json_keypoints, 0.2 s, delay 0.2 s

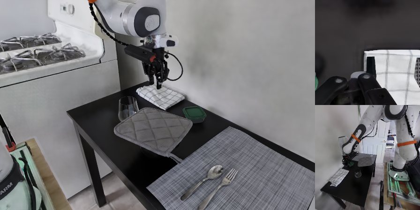R 581 127 144, 5 3 -100, -3 100 3, 39. Camera 99 -434 509, 56 63 -54, 75 -66 1
{"arm": {"points": [574.6, 122.8, 263.6, 581.6, 97.1, 142.9, 579.7, 156.0, 144.7]}}

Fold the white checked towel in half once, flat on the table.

{"arm": {"points": [614.8, 123.1, 223.0, 626.8, 95.2, 103.7, 626.6, 149.5, 103.4]}}
